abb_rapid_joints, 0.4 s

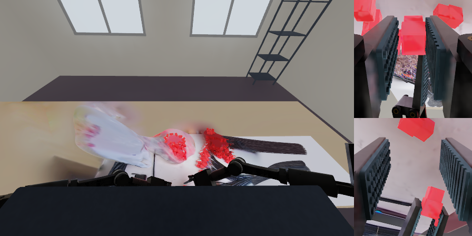R joints -52 44 -92 83 31 103, 302 -84 63, -1 56 -83, -95 -27 -17, 35. L joints 57 52 -88 92 -23 60, 266 -8 72, 0 -69 -72, 100 3 -3, 18. Torso joints 404. Base. Camera 105 -2 893, 70 -2 -72, -1 -100 2
T_ROB_R: MoveAbsJ [-51.9,43.7,-91.5,83.1,31.3,103.4], vmax, fine, tool0;
T_ROB_R: g_MoveTo 35.3;
T_ROB_L: MoveAbsJ [56.5,52.4,-87.6,92.3,-23.4,60.2], vmax, fine, tool0;
T_ROB_L: g_MoveTo 17.7;
Set_torso [403.9];
Set_base [0.0,0.0,0.0];

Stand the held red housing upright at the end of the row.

T_ROB_R: MoveAbsJ [-47.4,50.3,-91.9,67.8,41.7,108.6], vmax, fine, tool0;
T_ROB_R: g_MoveTo 36.7;
T_ROB_L: MoveAbsJ [52.9,57.0,-91.1,117.8,-34.0,31.7], vmax, fine, tool0;
T_ROB_L: g_MoveTo 13.7;
